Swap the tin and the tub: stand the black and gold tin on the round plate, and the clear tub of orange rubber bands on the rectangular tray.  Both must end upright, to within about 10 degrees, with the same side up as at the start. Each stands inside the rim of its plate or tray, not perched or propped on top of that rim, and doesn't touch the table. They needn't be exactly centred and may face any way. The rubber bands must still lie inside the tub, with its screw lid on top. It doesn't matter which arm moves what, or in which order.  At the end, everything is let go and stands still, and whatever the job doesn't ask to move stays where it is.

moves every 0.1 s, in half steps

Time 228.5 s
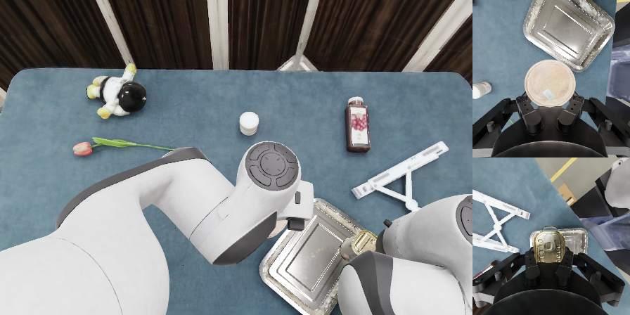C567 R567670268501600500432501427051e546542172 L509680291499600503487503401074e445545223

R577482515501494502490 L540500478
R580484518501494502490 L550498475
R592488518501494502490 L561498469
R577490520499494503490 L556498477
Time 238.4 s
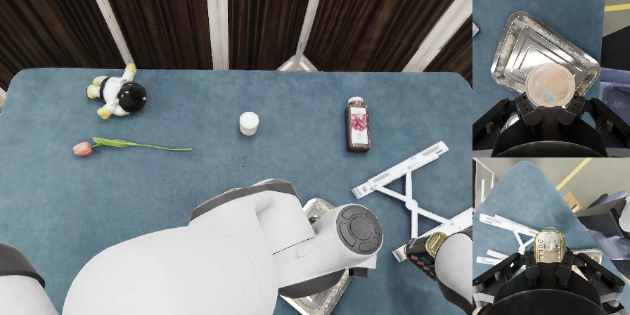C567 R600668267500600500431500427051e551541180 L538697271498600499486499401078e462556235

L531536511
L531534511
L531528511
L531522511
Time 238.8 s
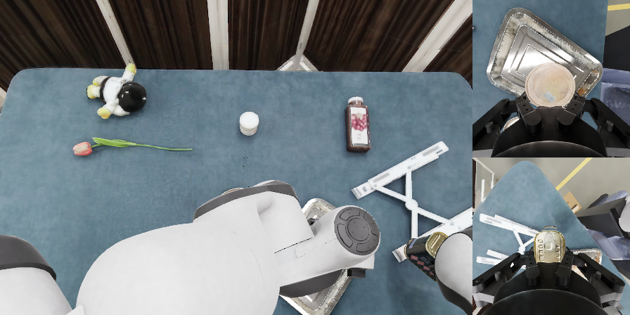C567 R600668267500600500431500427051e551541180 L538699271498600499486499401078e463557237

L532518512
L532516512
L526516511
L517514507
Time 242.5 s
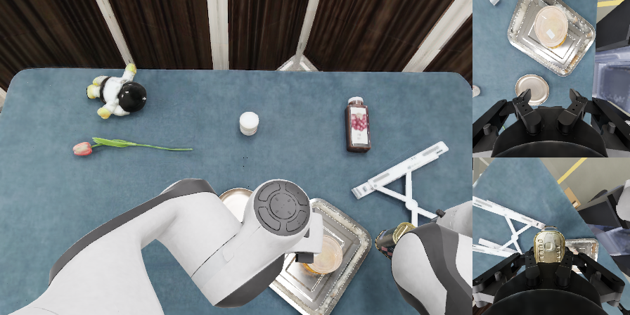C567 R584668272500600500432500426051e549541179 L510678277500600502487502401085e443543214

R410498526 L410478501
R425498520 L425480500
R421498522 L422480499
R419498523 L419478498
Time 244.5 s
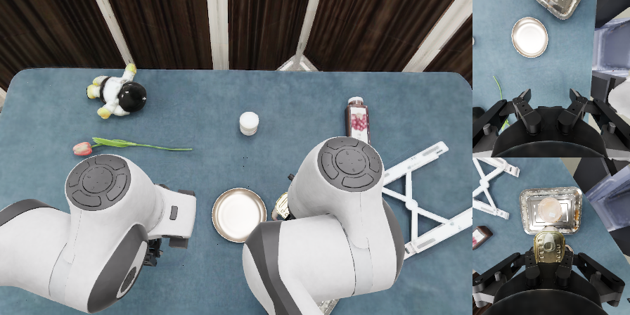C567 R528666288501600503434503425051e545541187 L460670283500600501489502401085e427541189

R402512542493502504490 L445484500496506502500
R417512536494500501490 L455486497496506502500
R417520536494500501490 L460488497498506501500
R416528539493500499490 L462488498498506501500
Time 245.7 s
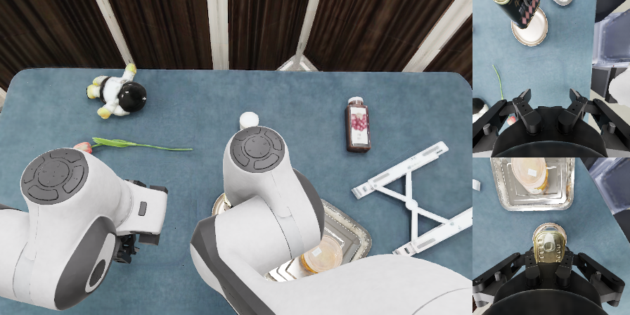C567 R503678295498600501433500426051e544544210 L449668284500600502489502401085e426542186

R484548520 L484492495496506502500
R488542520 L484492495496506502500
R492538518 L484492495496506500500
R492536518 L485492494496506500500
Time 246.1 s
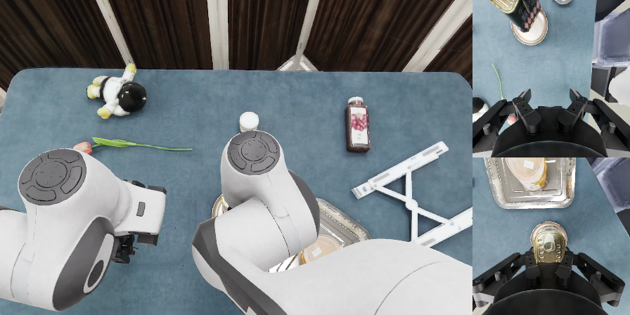C567 R502682295498600501433499426051e545545214 L448668284500600502489502401085e426542185

R493538517 L486492496496506500500
R493538517 L486492496496506502500
R493534517 L486492496498506501500
R493528517 L486492496498506501500
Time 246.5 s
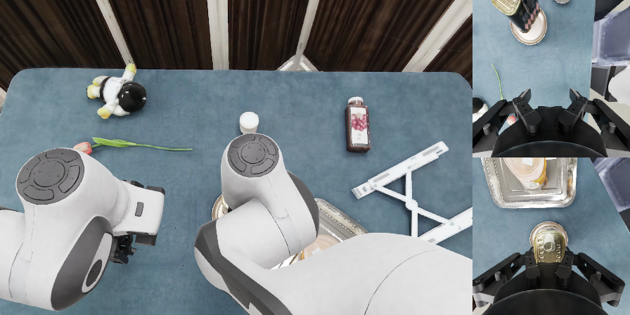C567 R502684295498600501433499426051e545546216 L448668283500600501488501401085e425542185

R493524517 L489492497
R493520517 L495494498
R493520517 L497496499
R495520516
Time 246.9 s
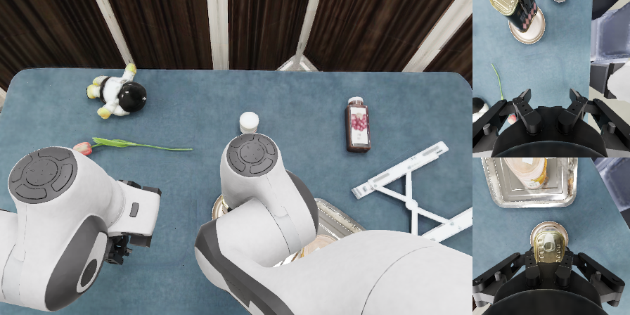C567 R502685296499600501433500426051e545547218 L446666283500600501486501401085e425542184

R493520513
R496516509
R497510506
hold
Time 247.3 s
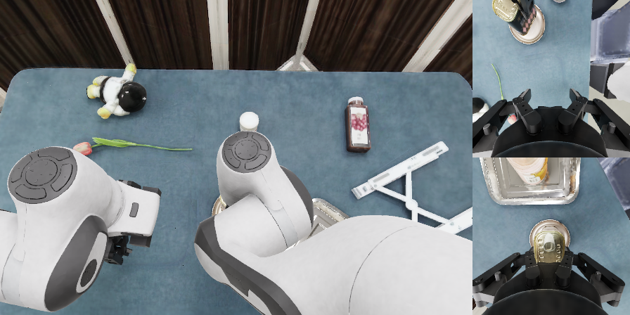C567 R501688298499600500433499425051e545548221 L446666283500600501486501401085e425542183

R500496500
R502492499
R503492496
R504492495
R504492495
R504492495
R504492495
R504494495
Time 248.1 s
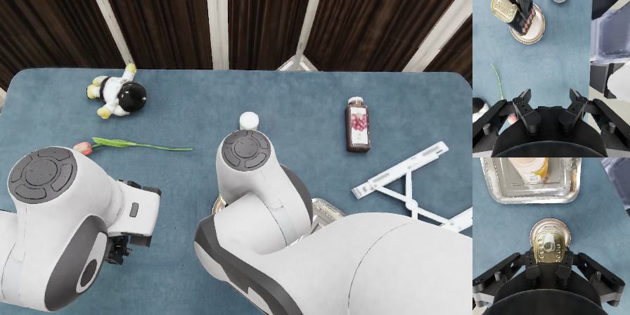C567 R501687298499600500433499425051e545548222 L446666283500600501486501401085e425542183

R503494494
R503498494
R502500492
R502500492
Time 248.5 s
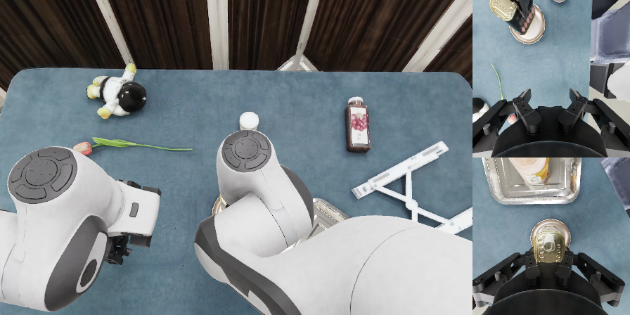C567 R501687298500600500434500425051e545548221 L446666283500600501486501401085e425542183

R500500496
hold
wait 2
R494510501
R491522500
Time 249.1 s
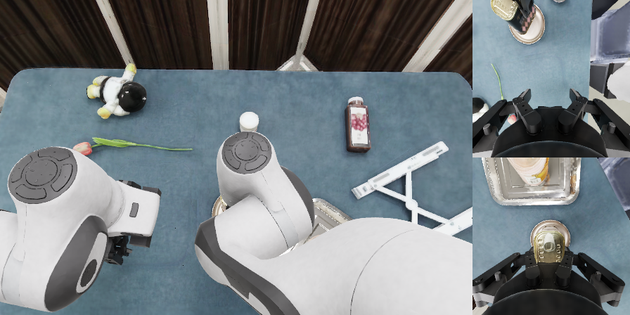C567 R501687297500600500433500425051e545548221 L446666283500600501486501401085e425542183

R489532501
R490542503
R492548507
R494552510
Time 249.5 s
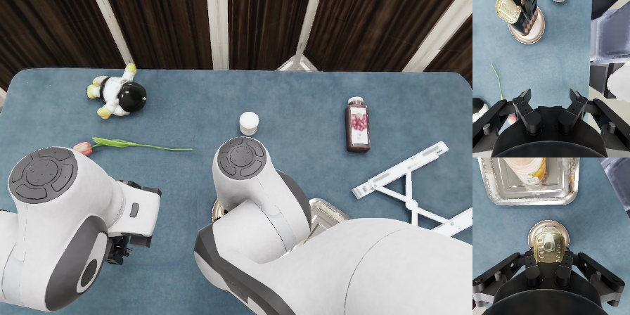C567 R500689296501600501433501425051e544548222 L446667283500600501486501401085e425542184

R497550511
R498546513
R496540514
R496534514
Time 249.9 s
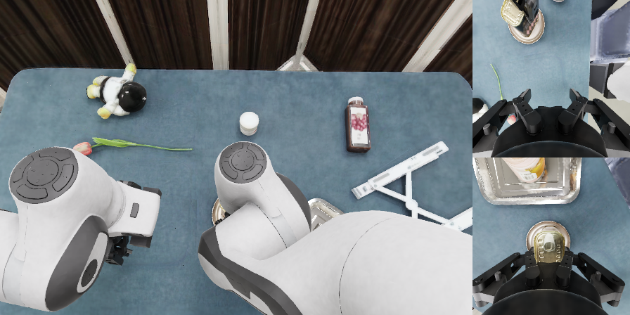C567 R501693296500600500433500425051e544550225 L446667283500600500486500401085e425542184

R494528515
R494524515
R494522515499500503534
R494522515499500503534
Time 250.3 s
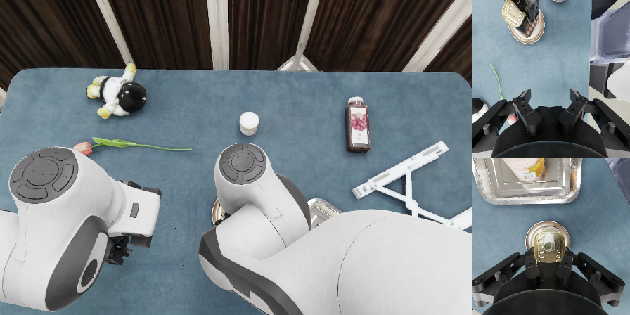C567 R501694296500600500433500425054e544550225 L446667283500600500486500401085e425542184

R494522515499500503534
R496520514498500501528
R498522508498500501516
R497518504498500501505
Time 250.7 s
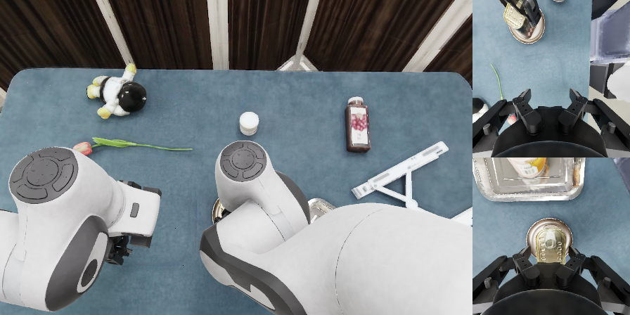C567 R500695298500600500433500425084e544551227 L446667283500600501486501401085e425542184

R497512499
R499504498
hold
R502492499
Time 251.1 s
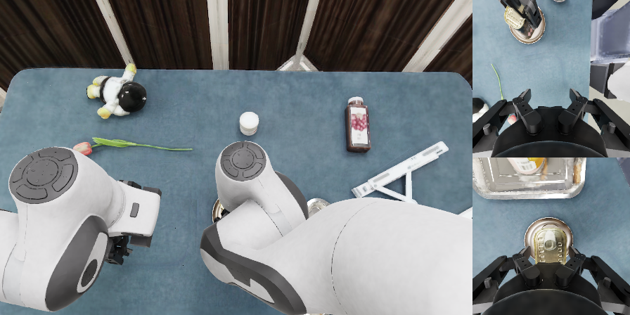C567 R500697298499600500433499425085e544552229 L447667283500600501486501401085e425542184

R502492499
R502494499
R504494498
R503478496
R503460496
R503432496
R503406494
R502380487
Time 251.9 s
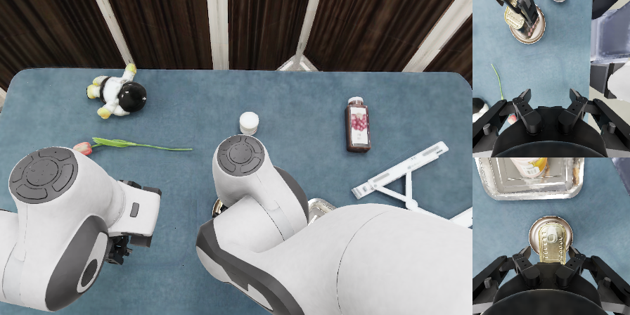C567 R499690300500600502433501426085e544550224 L447667283500600501486501401085e425542184

R503362485
R505364484
R507372483496496502500
R507414483495496503500
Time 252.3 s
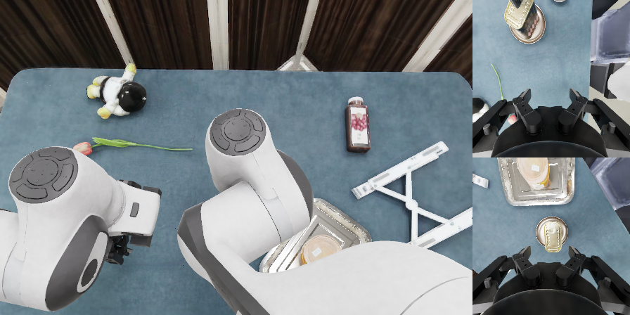C567 R500670300502600503432503427085e544544210 L447667283500600501486501401085e425542184

R504456482493496504500
R502488483494496506500
R499504482492496507500
R498508483492496507500
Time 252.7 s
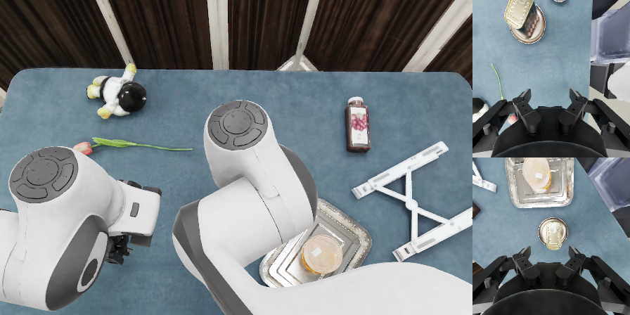C567 R500666300502600503432504427085e544543206 L447667283500600501486501401085e426542184

R498508483492496507500
R499506485494496506500
R499504489495496503500
R499502494
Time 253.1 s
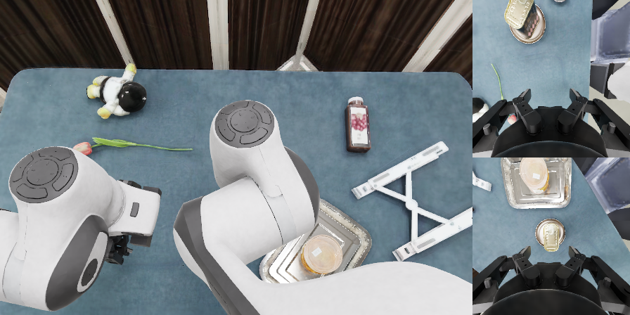C567 R500667298500600500433500425085e544543206 L447667283500600501486501401085e426542184

hold
hold
hold
hold
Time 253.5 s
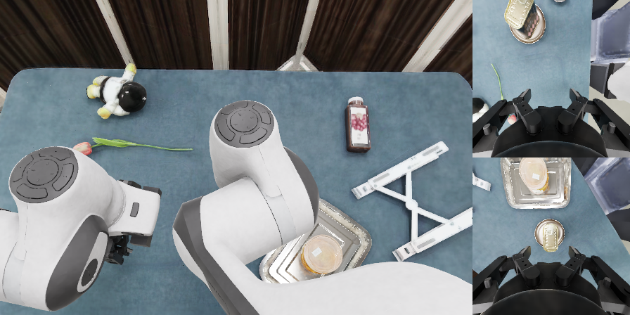C567 R500667297500600500434500425085e544543206 L447667283500600501486501401085e426542184

hold
hold
hold
hold
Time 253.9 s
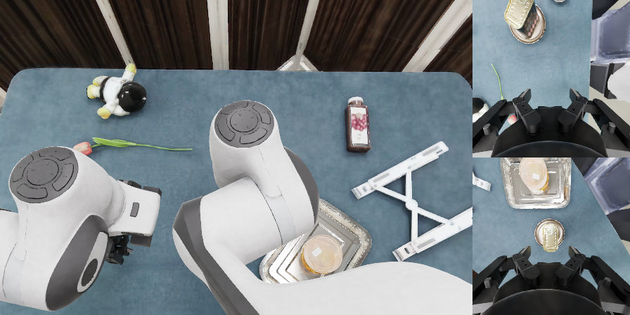C567 R500667297500600500434500425085e544543206 L447667283500600501486501401085e426542184

hold
hold
hold
hold
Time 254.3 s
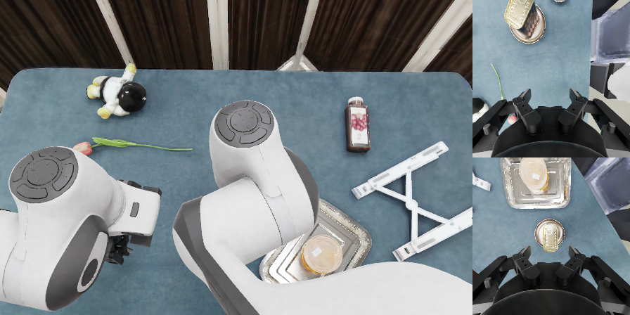C567 R500667297500600500434500425085e544543206 L447667283500600501486501401085e426542184

hold
hold
hold
hold
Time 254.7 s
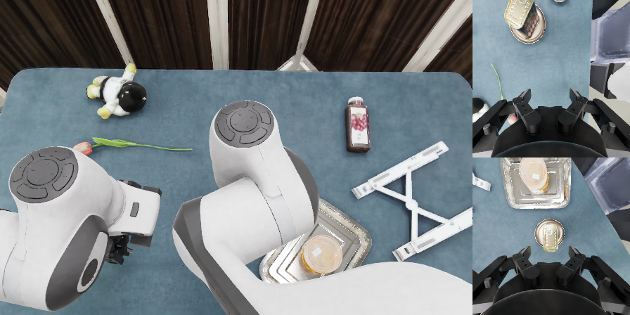C567 R500667297500600500434500425085e544543206 L447667283500600501486501401085e426542184

done
